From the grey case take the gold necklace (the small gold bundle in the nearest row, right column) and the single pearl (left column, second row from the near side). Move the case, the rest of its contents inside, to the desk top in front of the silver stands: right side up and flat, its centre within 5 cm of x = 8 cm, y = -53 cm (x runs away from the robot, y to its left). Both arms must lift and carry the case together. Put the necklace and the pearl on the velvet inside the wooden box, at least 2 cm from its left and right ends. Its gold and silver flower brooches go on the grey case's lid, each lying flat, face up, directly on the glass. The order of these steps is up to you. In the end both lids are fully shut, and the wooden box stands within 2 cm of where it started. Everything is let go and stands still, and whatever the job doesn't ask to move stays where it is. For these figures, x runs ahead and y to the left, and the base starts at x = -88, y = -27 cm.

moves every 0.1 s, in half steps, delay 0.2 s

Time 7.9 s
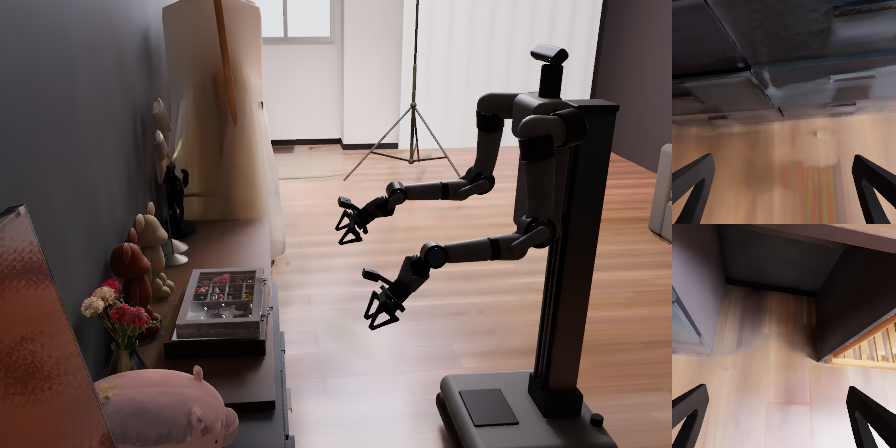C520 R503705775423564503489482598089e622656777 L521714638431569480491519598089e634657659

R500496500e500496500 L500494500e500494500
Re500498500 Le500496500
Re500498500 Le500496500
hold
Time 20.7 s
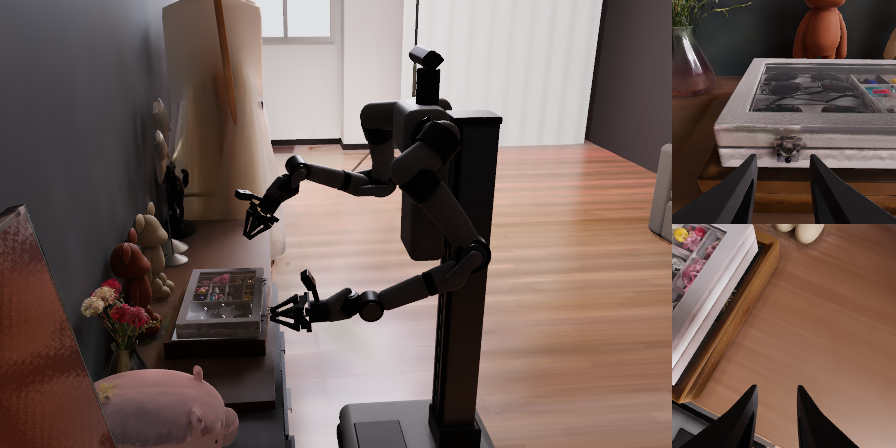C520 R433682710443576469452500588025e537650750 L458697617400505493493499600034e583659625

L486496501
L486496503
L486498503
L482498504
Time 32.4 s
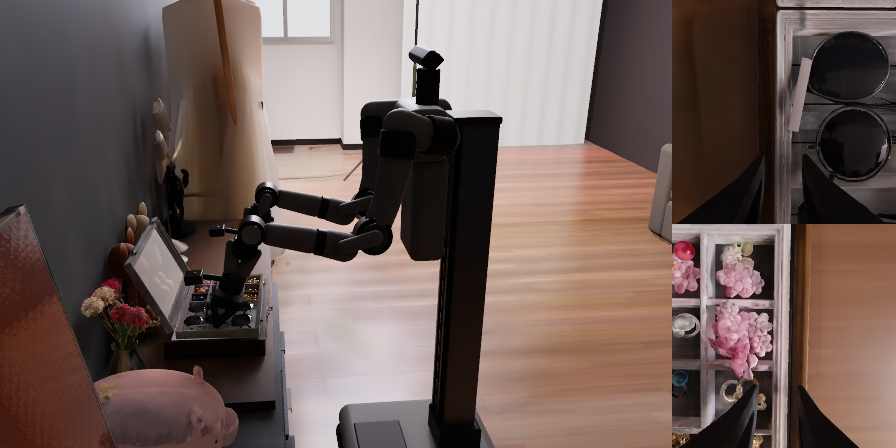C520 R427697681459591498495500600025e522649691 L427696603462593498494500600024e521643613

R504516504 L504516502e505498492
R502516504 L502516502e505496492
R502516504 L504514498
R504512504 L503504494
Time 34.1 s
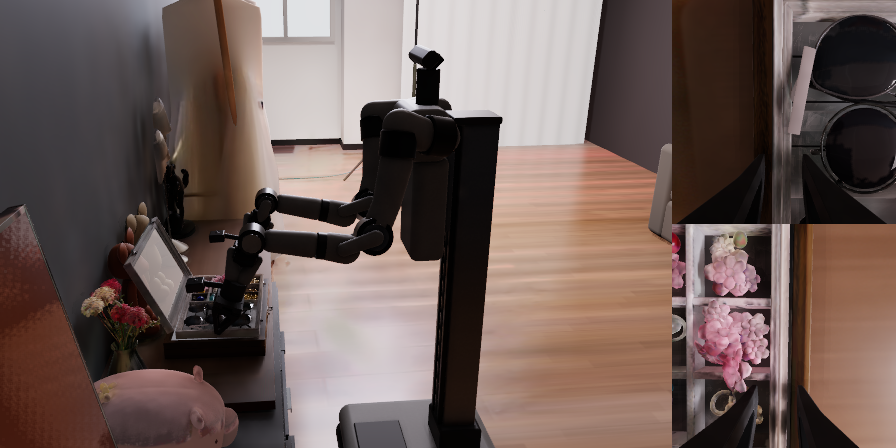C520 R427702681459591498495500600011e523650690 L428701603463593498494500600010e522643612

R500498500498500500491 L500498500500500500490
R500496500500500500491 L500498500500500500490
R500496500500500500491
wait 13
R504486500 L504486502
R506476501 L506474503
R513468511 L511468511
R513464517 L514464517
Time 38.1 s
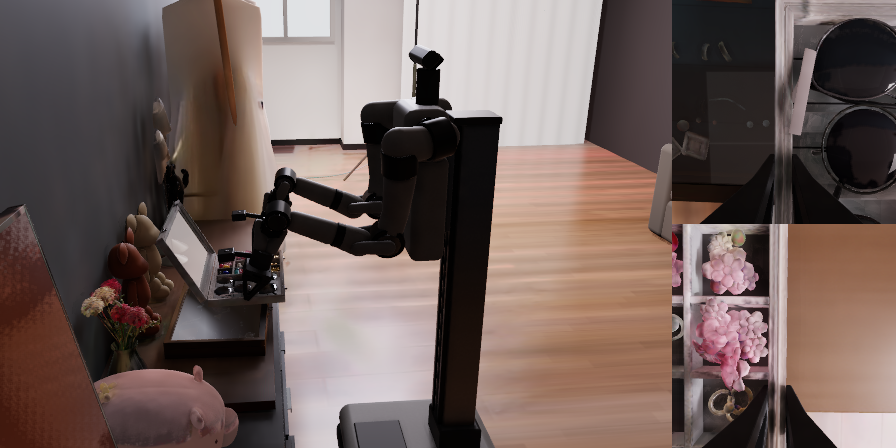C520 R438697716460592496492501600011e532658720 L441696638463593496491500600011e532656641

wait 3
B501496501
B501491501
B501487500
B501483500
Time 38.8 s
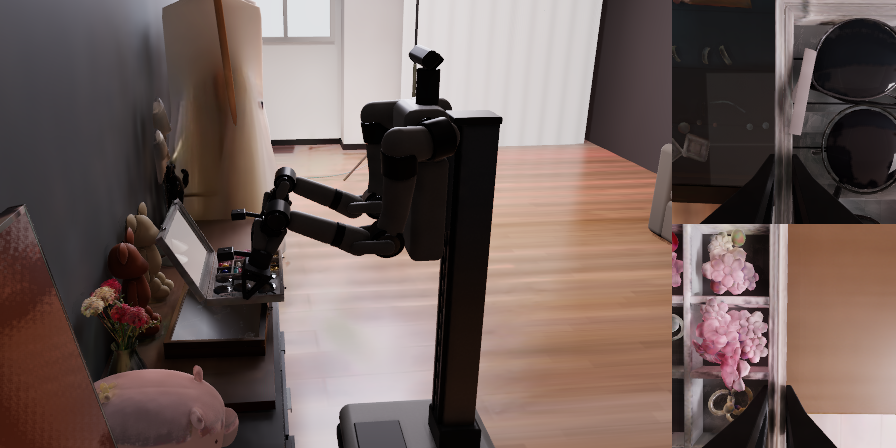C520 R437697716460591496492501600011e531658721 L441696638463593496491500600011e532655642

B501481501
B501481501
B501481500
B501481500
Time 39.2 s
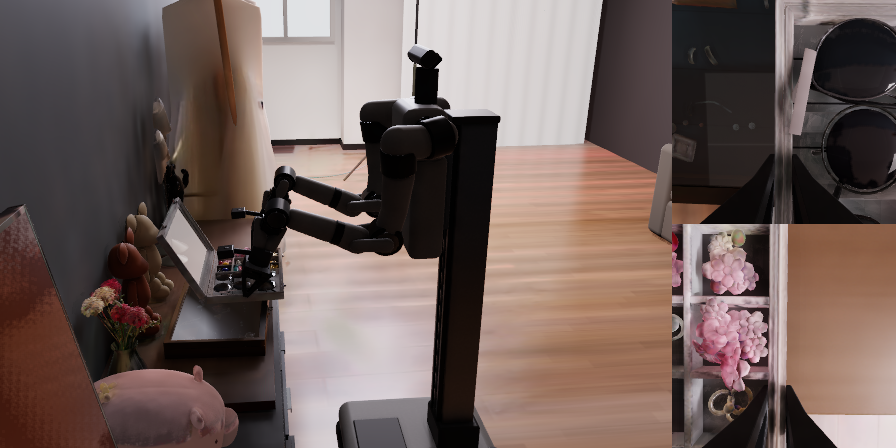C520 R437697721460591496492501600011e531658725 L440696642463593496491500600011e532655646

B501481500
B501481501
B501480501
B501480501
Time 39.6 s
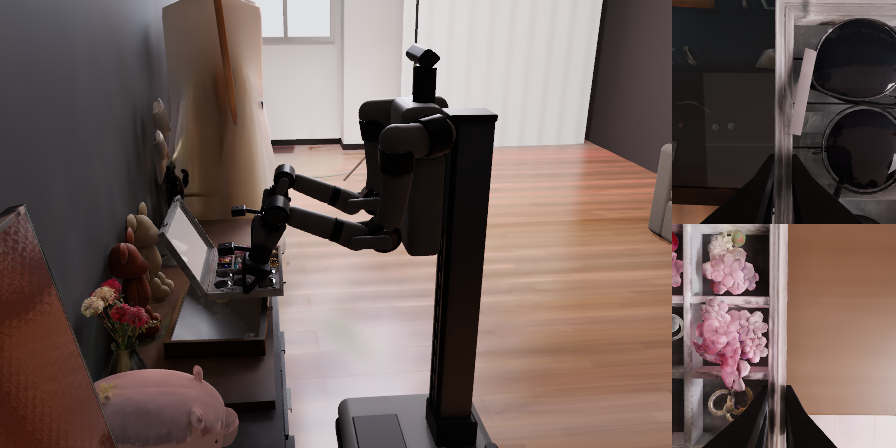C520 R436697726460591496492501600011e530658730 L440696647463593496491500600011e531655651

B501480500
B501481500
B501481500
B501481501
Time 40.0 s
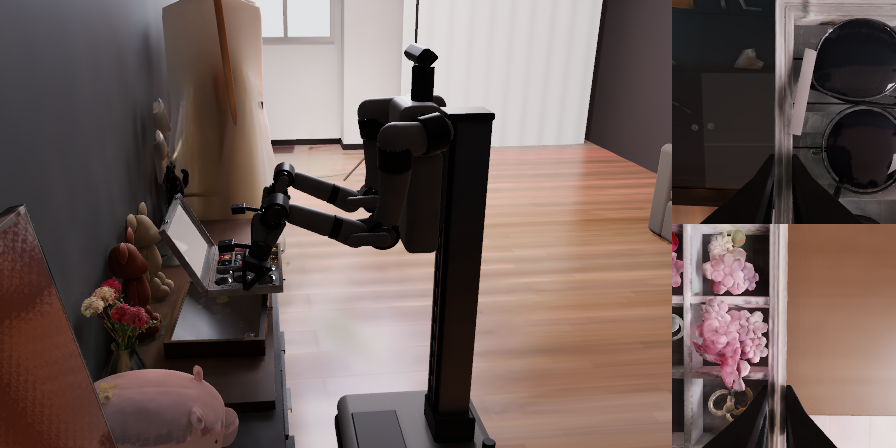C520 R436697731460591496492501600011e530658735 L439696652463593496491500600011e531655656

B501481501
B501481500
B501481500
B501481501
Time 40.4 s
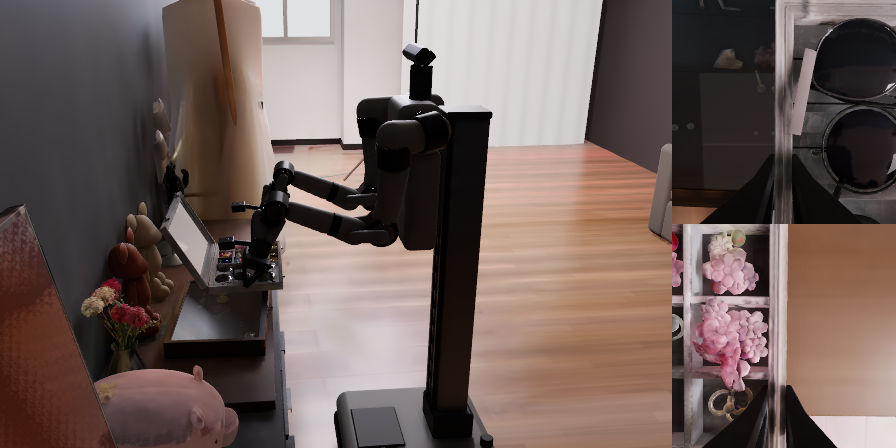C520 R435697735460591496492501600011e529658740 L439696657463593496491500600011e530655661

B501481501
B501480500
B501480500
B501480501
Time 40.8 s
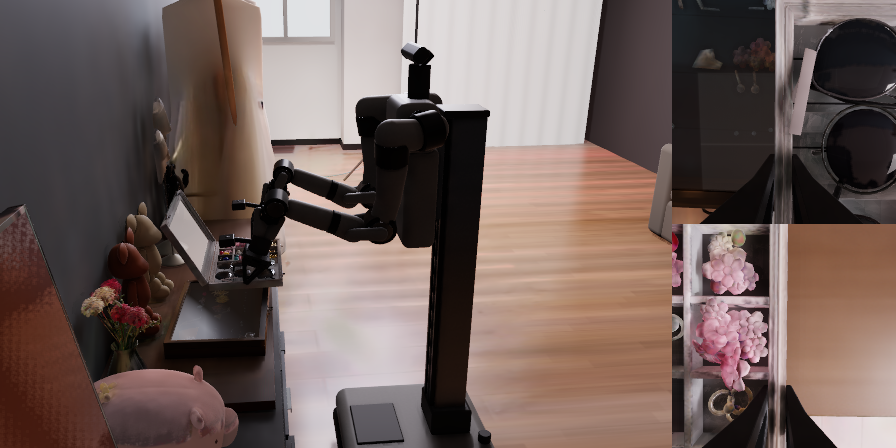C520 R435697740460591496492501600011e529658745 L438696662463593496490500600011e530655666

B501481501
B501481500
B501481500
B501481501
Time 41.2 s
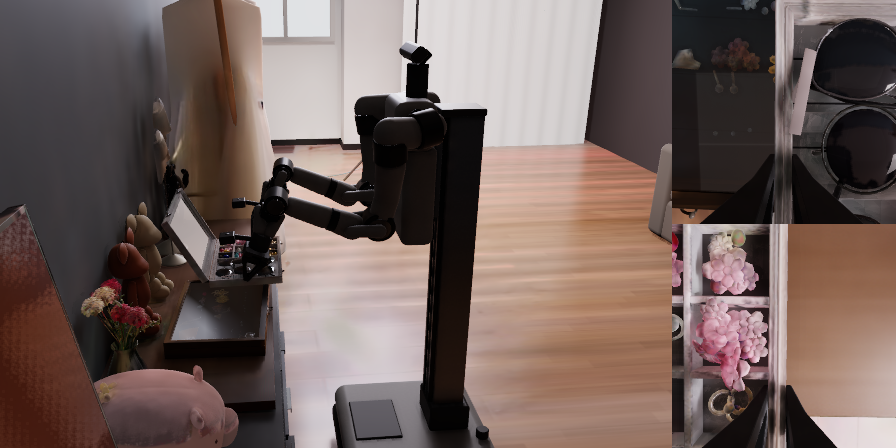C520 R434697745460591496492501600011e528658750 L438696667463593496490500600011e529655671

B501481501
B501481500
B501481500
B501480501
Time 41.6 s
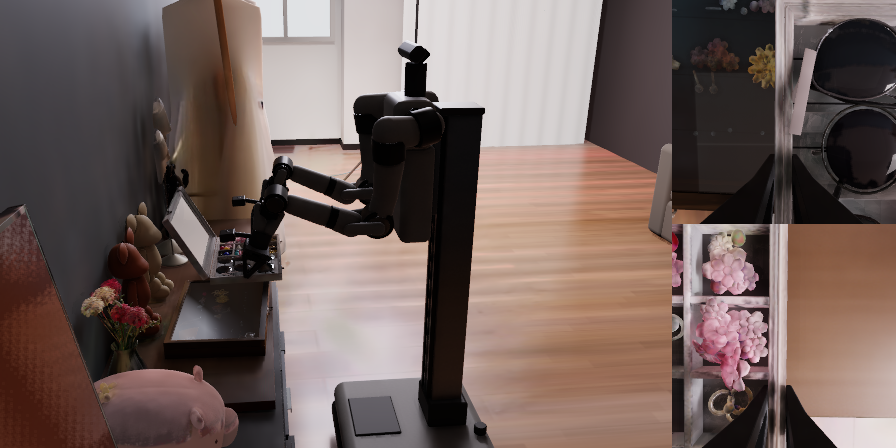C520 R433697750460591496492501600011e527658755 L437696672463593496490500600011e529655676

B501480501
B501480500
B501481500
B501481501
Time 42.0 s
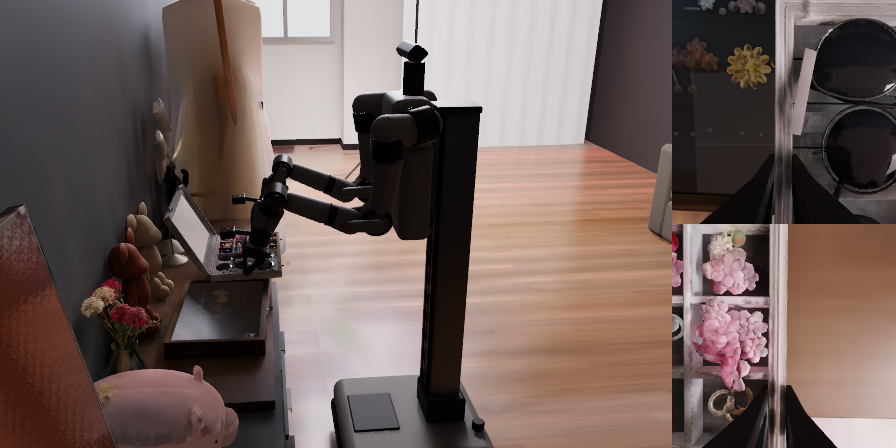C520 R433697755460591496492501600011e527658760 L437696677463593496490500600011e528655681

B501481501
B501481500
B501481500
B501481501
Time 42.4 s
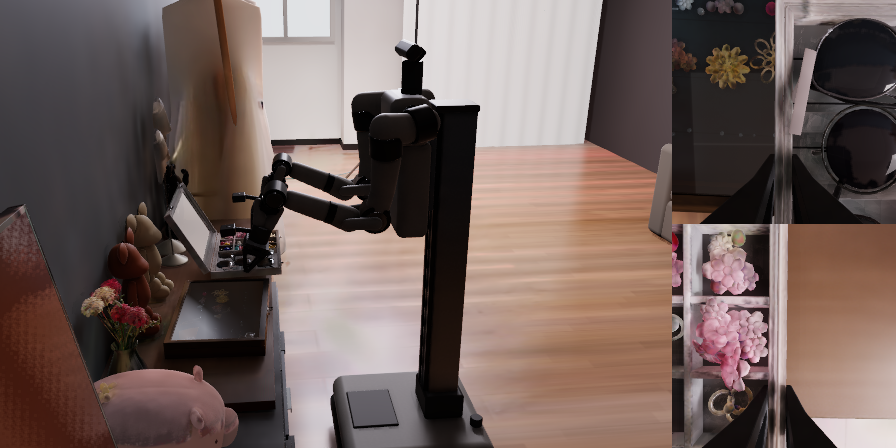C520 R432697760460591496492501600011e526658765 L436696682463593496490500600011e527655686

B501481501
B501480500
B501480500
B501480501
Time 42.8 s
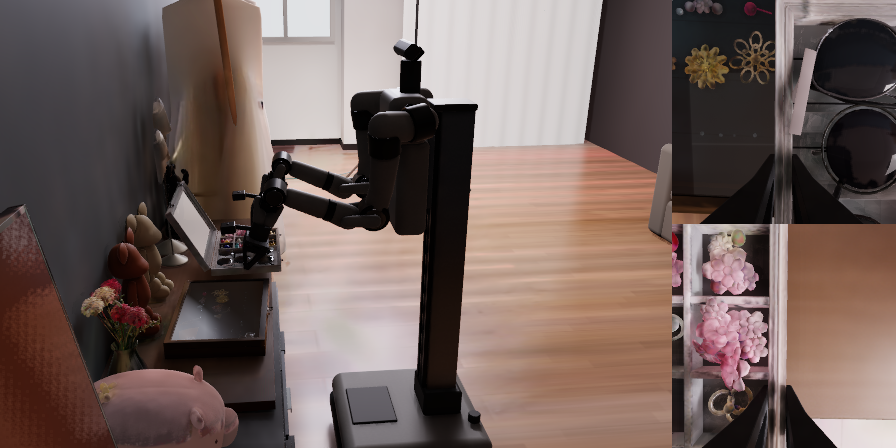C520 R432697764460591496492501600011e526658769 L436696686463593496490500600011e527655690

B501481501
B501481500
B501481500
B501481501
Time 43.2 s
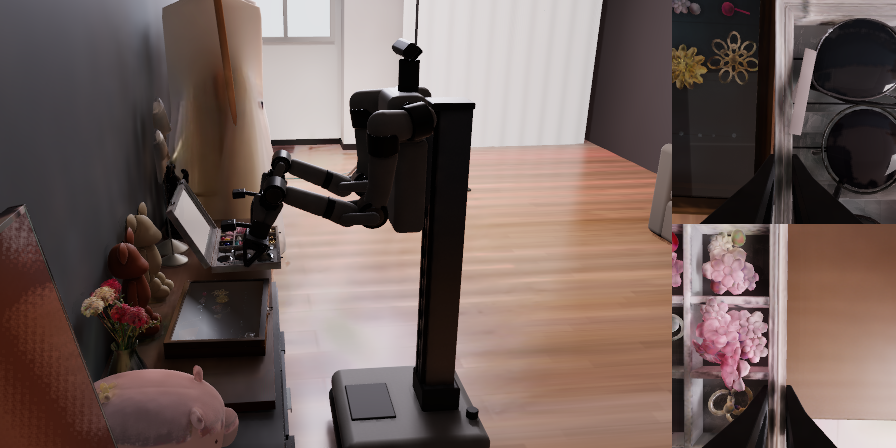C520 R431697770460591496492501600011e525658775 L435696692463593496490500599011e526655696

B501485500
B501490500
B501495500
hold
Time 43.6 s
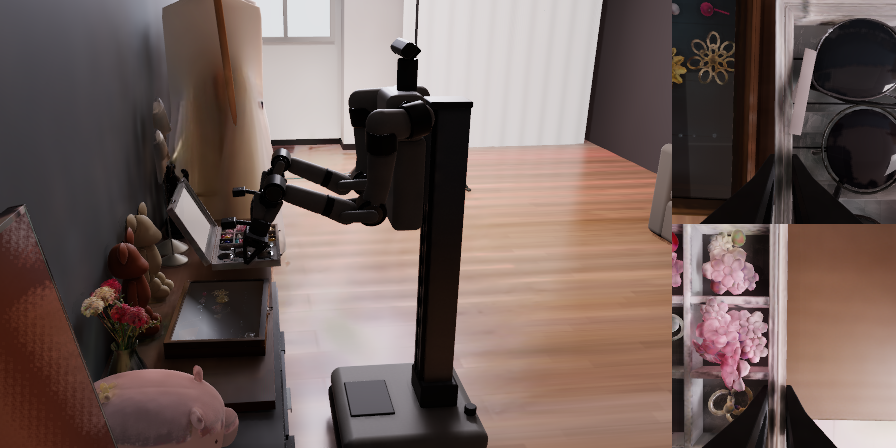C520 R430697774460591496492501600011e524658779 L434696696463593496490500599011e526655700

hold
hold
R497498510 L497500510
R494502522 L494502522
R486504543 L486504543
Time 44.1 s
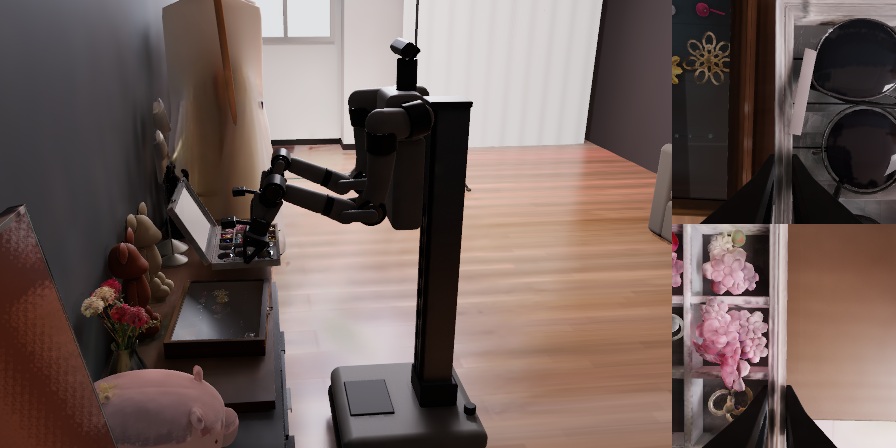C520 R430697775460592496492501600011e524658780 L434696697464593496490500599011e525655702

R481502556 L481504556
R477502572 L477506572
R474504580 L474506580e483476569
R477508570 L477512572e485476567
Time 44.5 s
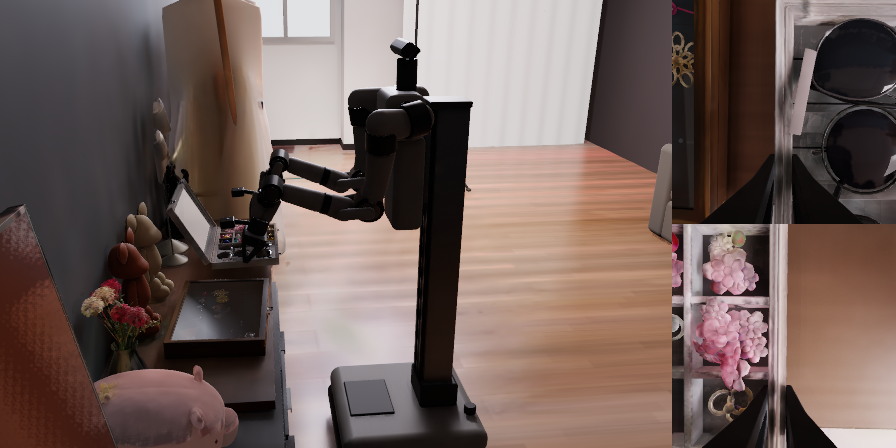C520 R428700784460592496492501600011e523656785 L432698706464593496490501599011e524653708

R478512560 L480516560
R483522549 L483526547
R488528543 L486530543
R491526535 L491528535e493482533
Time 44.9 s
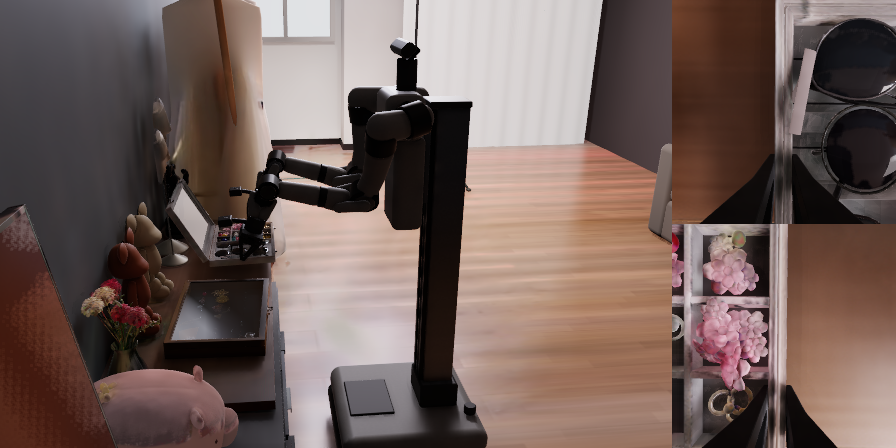C520 R424705796460591496491501600011e521654791 L428703718464593495490501599011e521650717

R491522527 L491522527e493482531
R492514519 L490516521
R493510513e493490513 L493516513
R495510508e493492511 L493512507
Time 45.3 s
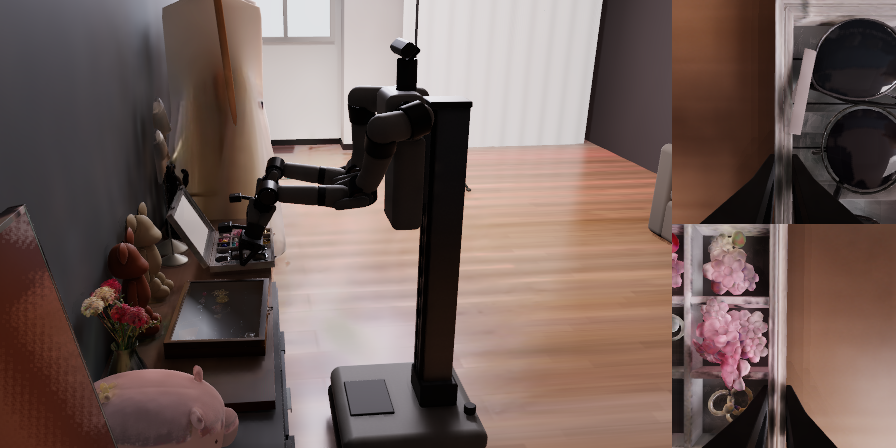C520 R423712801460592496491501600011e520654793 L428710723464593495490501599011e520648721

R497514506 L495514506
R501510506 L500510504
R506506505
R506506505 L504504500
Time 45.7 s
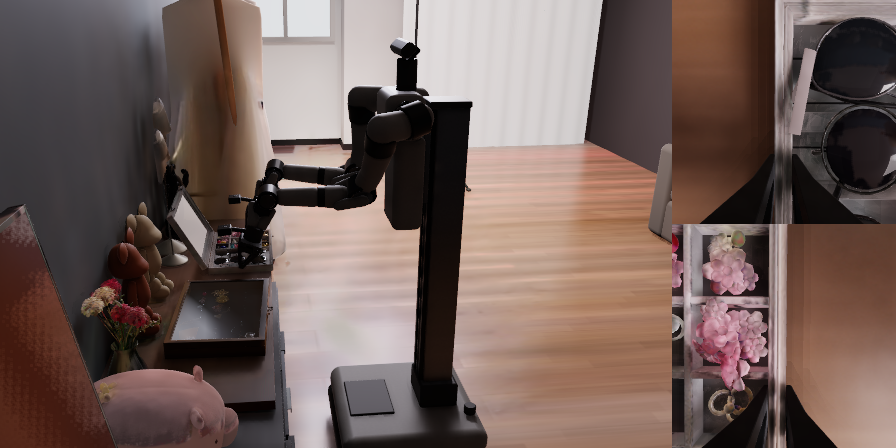C520 R422713802458591496491501600011e520653794 L426712723463593496490501599011e520648722

R508506505 L504504500
R508506505 L504504500
R508506503
R508506503
R506504503
R506504505
R506504505
R506504503
R506504503
R506504503
R506504505500502496514 L500498498500500500514
R506504503500502496511 L500498500500500500510
R506502503500500498508 L500498500500500500507
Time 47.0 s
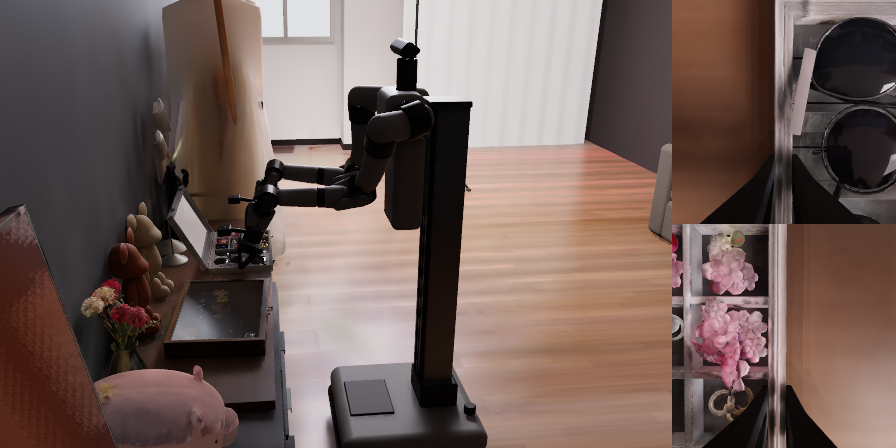C520 R422713802459591496492501600012e520653794 L426712724463593496490500599011e520648722

R504498498
R504498500
hold
R502486500 L502486500
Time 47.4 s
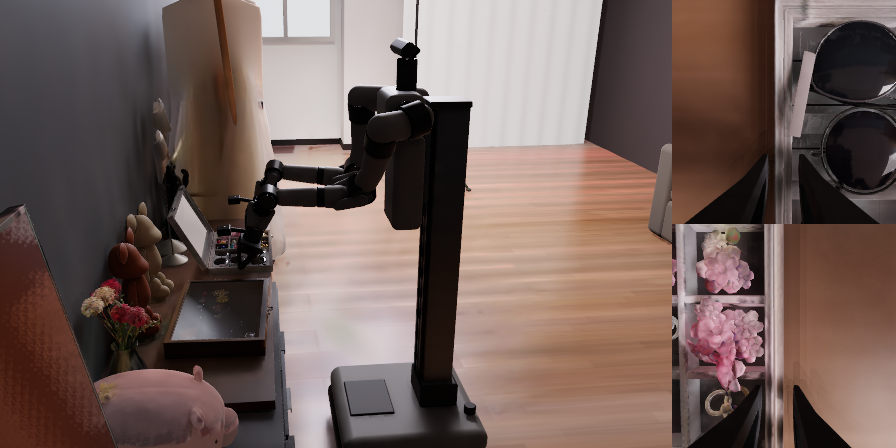C520 R422713802459591497492500600020e519653794 L426712724462593496490500599019e520648722

R502472500 L502470500
R502462500 L500450498
R502462500 L501442492
R515466495 L503450468500512504500
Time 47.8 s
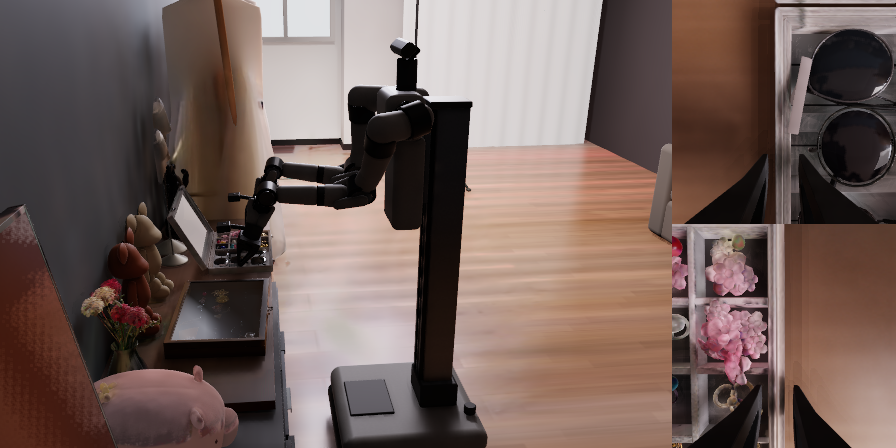C520 R422709802459591497492500600020e520653795 L425706723462592496490500600019e520648720

R527470492500500498500 L503458446499526508500
R543486488 L507468408497536510500
R558506485501500494500 L509468386497542514500e524526329
R566512482501500492500 L514468377496542518500
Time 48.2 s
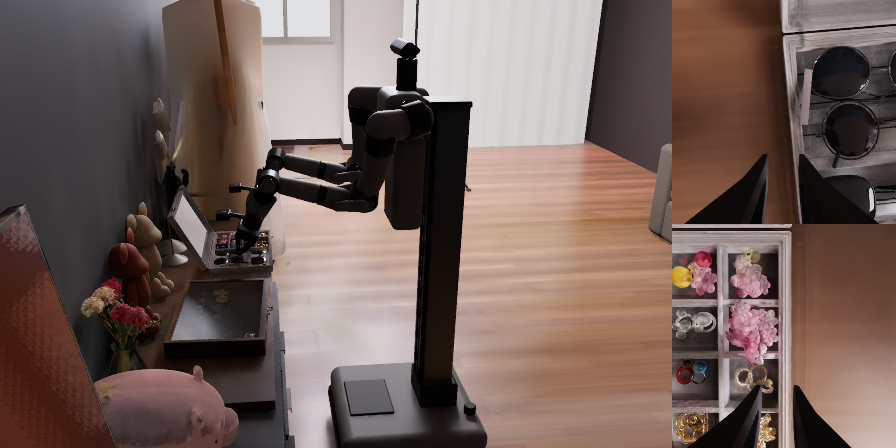C520 R425701800458591496492501600020e523654796 L426697715458590505506497600019e523652707

R564508484501500494500 L523474380496540520500
R545508486 L547492388498516526500
R535516491 L570510392501492532500
R520520496 L594534420507488531500
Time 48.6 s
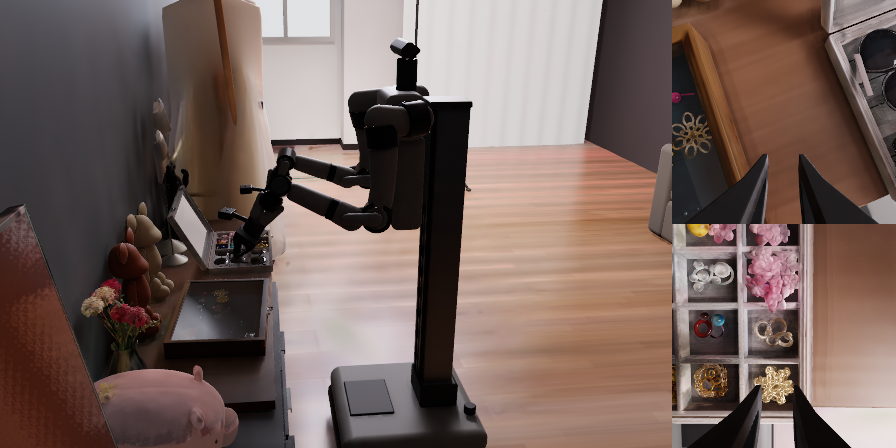C520 R436702797461592496492501600020e530657795 L428689690444581515528502596019e536656681

R508520497 L597540425509488529500
R500512498 L590532416507486529500
R502506498 L585524424509488531500
R502502496 L583520427511488533500
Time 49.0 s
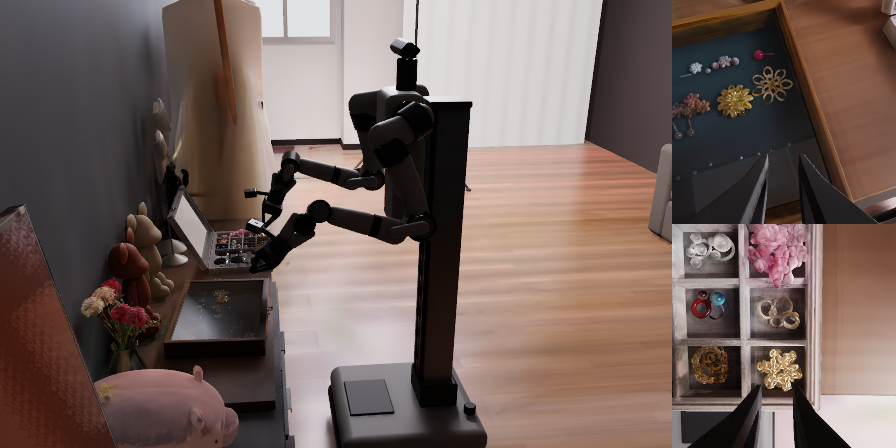C520 R438706797462592496492501600020e533658794 L445695671425565511518504598019e564660682

R502502496 L586520424511486535500
R502502496e499494508 L579522431511486531500
R502502496e497494510 L575524433510486525500e539486530
L551514451506490521500e521490516
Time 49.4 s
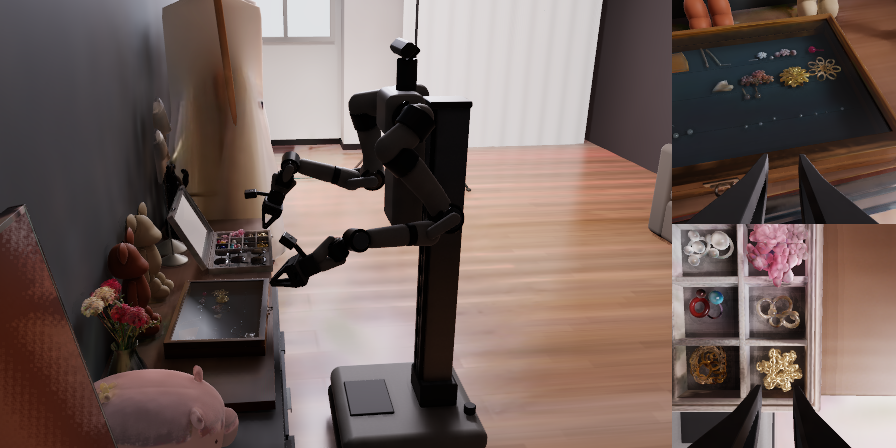C520 R438706796461592496492501600020e533658795 L461697655410542507508502600019e580659691

R500500504 L536506461504494516500
L516500483505498511500
L507500495
hold
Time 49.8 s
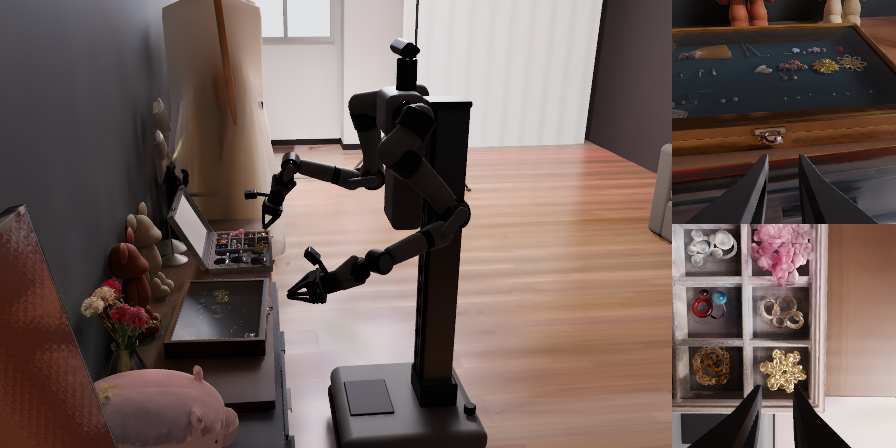C520 R438706796462592496492501600020e533658795 L469699647405531504504500600019e584658695

hold
hold
hold
hold
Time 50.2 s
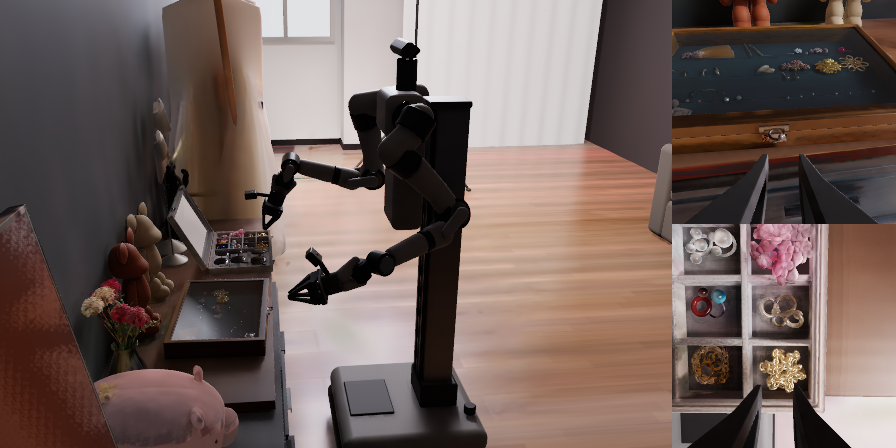C520 R438706796462592496492501600020e533657795 L468699647405531503504500600019e584658695

hold
R498500500 L496504500499498506515
R494502501 L490510497499496512515
R492504501500500498500 L484524496500492518509
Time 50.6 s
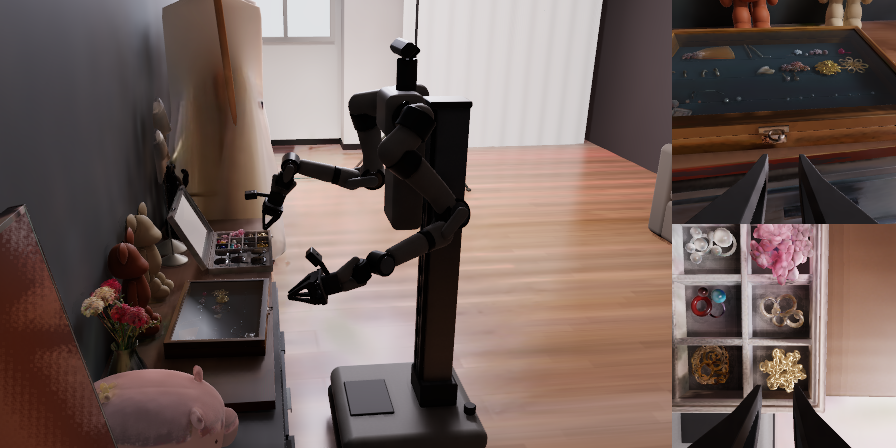C520 R438707796462592496492501600020e533657796 L469699646404529503503500600025e583659695

R490502499 L476522496500490524500
R486498497 L474522496500488526500
R486498497 L474520494500488526500
R490502497500498500500 L474512494500492520500
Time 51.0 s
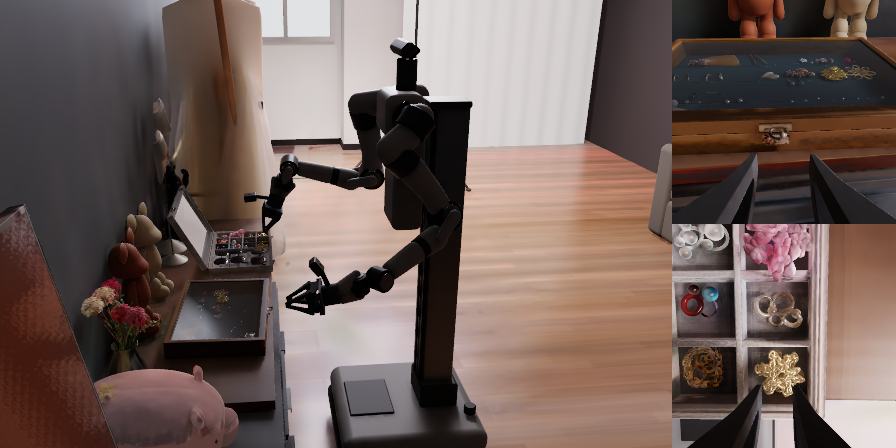C520 R438709797463593496492501600020e532657796 L466705647401514498498500600033e577661696

R490502497 L474504494501494512500
R492502497 L474496496499498506500
R496502498 L472494497
R496500496 L484496496
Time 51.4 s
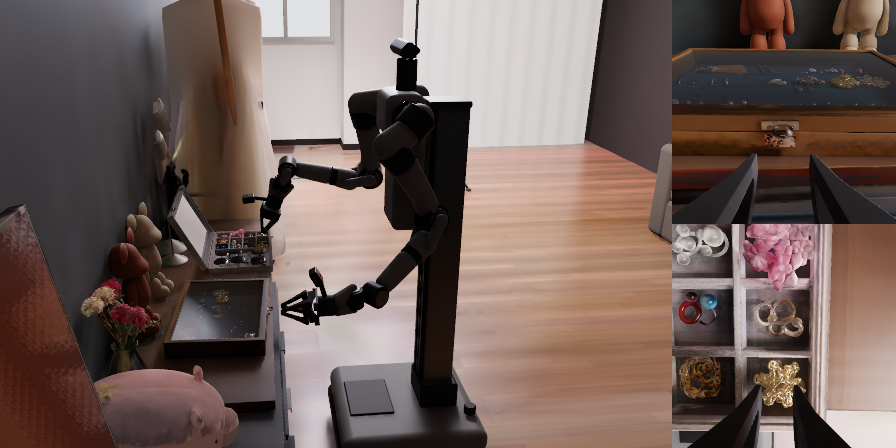C520 R436710796464593496492501600020e531657796 L462708646400505495495499600033e569662696

R496500496 L486498497
R498502498e499494508 L486498499
R498502498e499494510 L484496498
R496502500 L482498498
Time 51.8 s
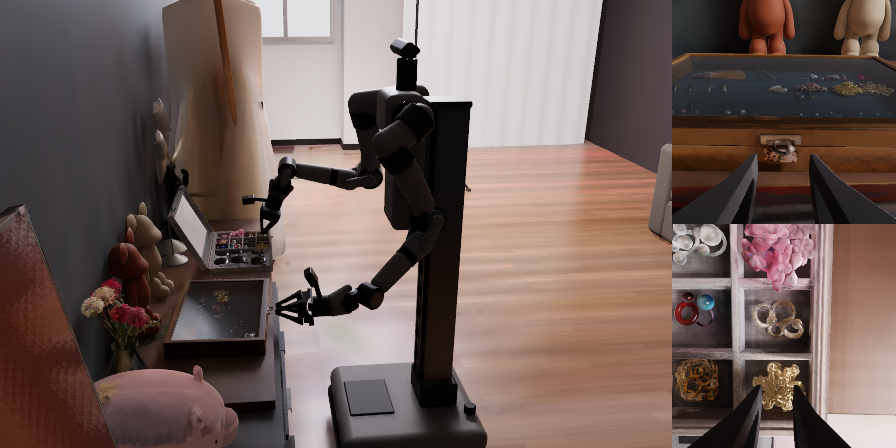C520 R436711796463593496492501600020e531657796 L459708646400504495495499600033e566663695

R496500500 L482500498
R496500500 L484498498
L490496499
L496500500
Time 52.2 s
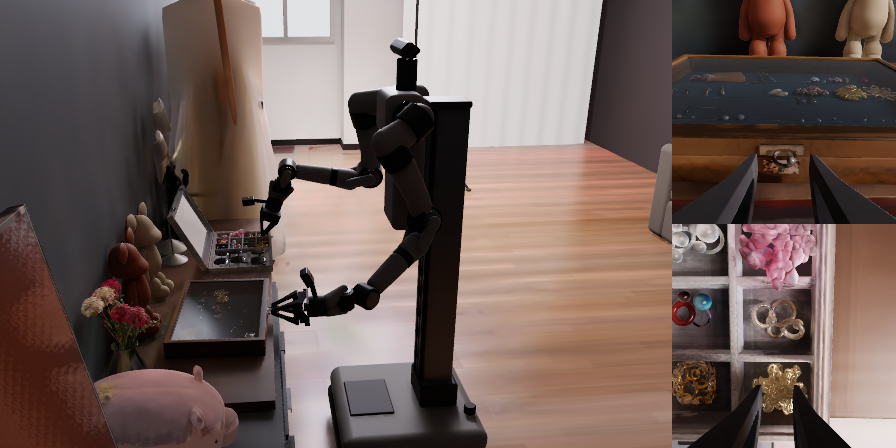C520 R436712796463593496491501600020e531656797 L456708645400503495495499600033e564663694

R498496498
R498496498
R498496498
hold
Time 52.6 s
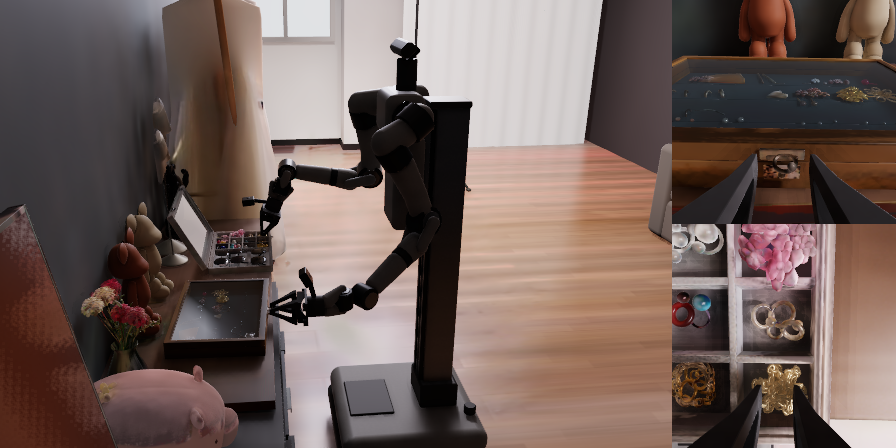C520 R436712796463593496491501600020e531656797 L456708645400504495495498600033e564663694

hold
hold
hold
hold
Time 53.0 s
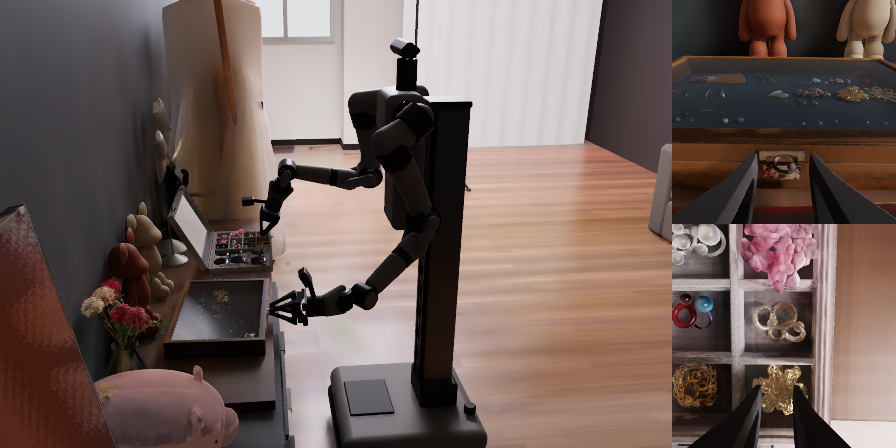C520 R436712796463593496491501600020e531656797 L456708645400504494494499600033e563663694

R500498500500500500513 L496496500500500500495
R500498500500500500513 L494496497500500500495
R500498502500500500508 L494496497500500500492
R498498504 L498498500500500500492
R497498506 L500498500500500500492
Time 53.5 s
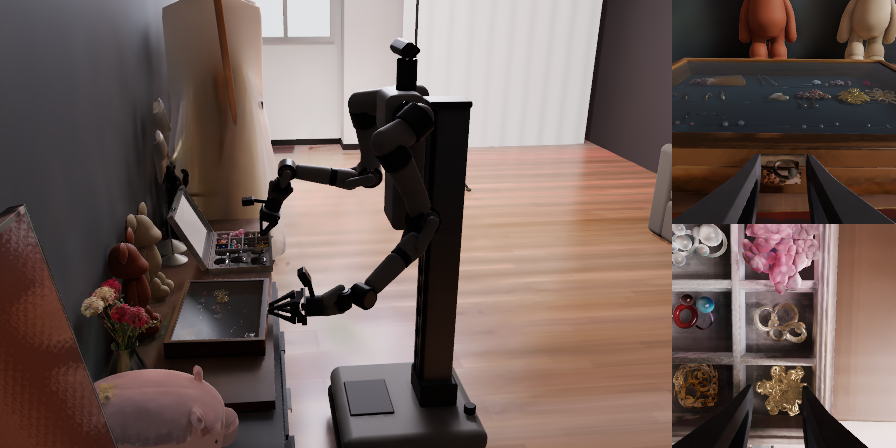C520 R436712796463593496491501600032e531656797 L455707645400503494494499600028e563663694

R497496508 L502500500500500500492
R497496508 L502500500500500500492
R497500508 L502500500500500500492
R497502506 L500500500500500500495
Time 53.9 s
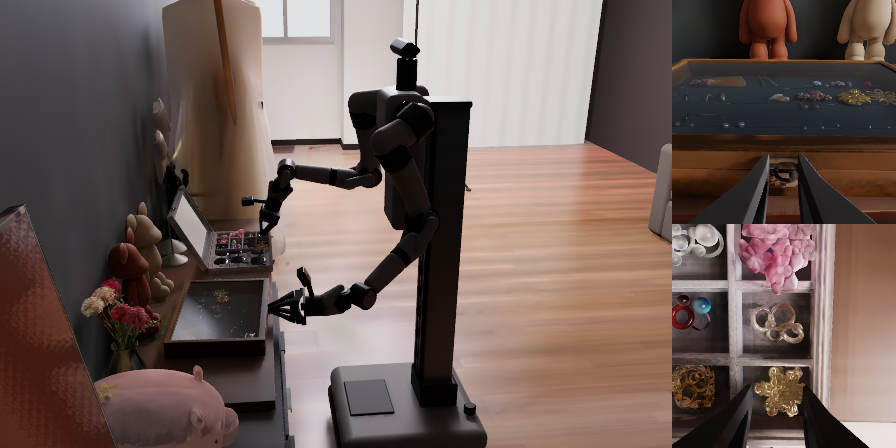C520 R436712796464593496491501600032e530656797 L455707645400503494494499600018e563663693

R498504504 L500500500500500498495
R500506502 L500498500500500500506
R500506502e501494510
R502506500e501494510
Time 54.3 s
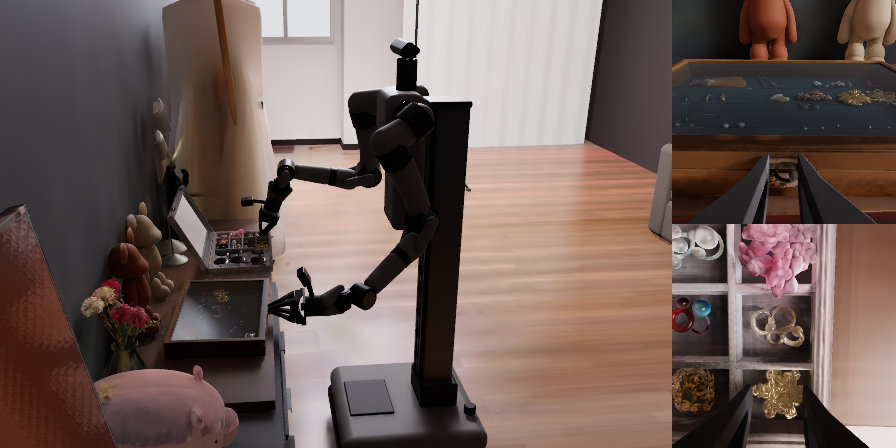C520 R435713796463593496491501600032e530656797 L454707645400503494494500600018e563663693

R502506502
hold
hold
hold
